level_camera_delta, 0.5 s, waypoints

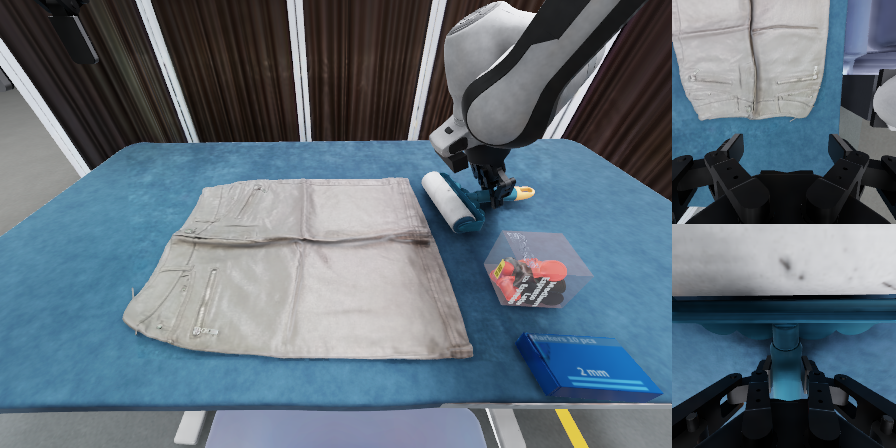R 325 333 456, 43 90 1, -10 4 99, 27. L -250 51 260, -1 100 0, -3 0 -100, 85. Camera 361, -1 67 74, 100 1 0

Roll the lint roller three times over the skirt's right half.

R500504494500499500473
